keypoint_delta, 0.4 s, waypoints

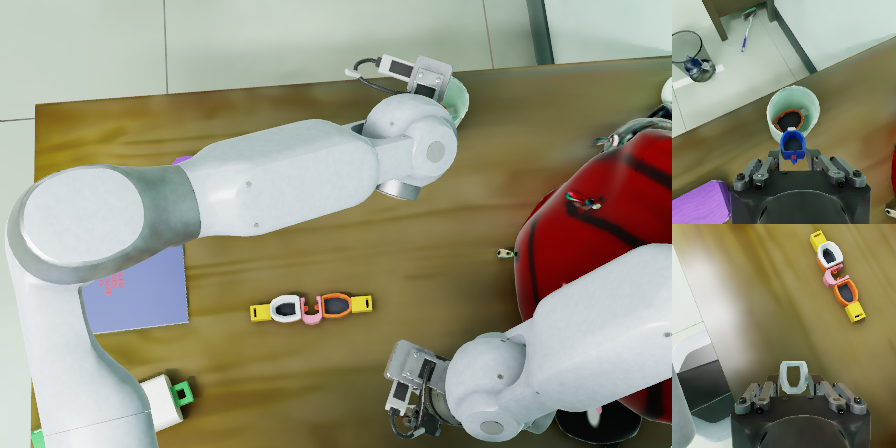R 96 1157 107, -20 98 7, 32 0 95, 36. L 117 1114 456, 15 91 40, 94 -1 -34, 32. Camera 1229, 0 96 28, 100 0 0

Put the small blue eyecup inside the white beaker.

R500500500512500534488500466 L516499536470499511531499489
